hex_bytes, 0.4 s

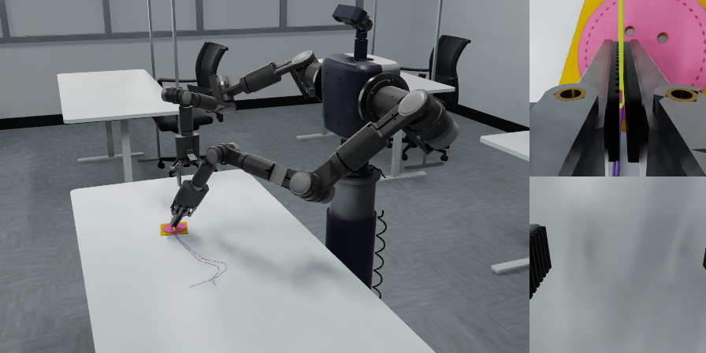R -286 774 2038, 1 100 -1, -86 0 -50, 73. L -312 832 1813, -46 83 31, 84 30 44, 2. Camera 864, 0 34 94, 100 0 0

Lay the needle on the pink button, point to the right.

80080080080080080000080C84D7F08017FF7F5FFF
